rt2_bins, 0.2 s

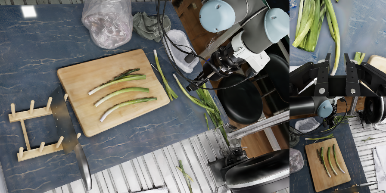R 603 251 58, -1 0 -100, 38 -92 0, 30. Camera 788 -391 762, -23 51 -83, 39 83 40

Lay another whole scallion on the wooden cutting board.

0 128 128 114 128 128 128 167
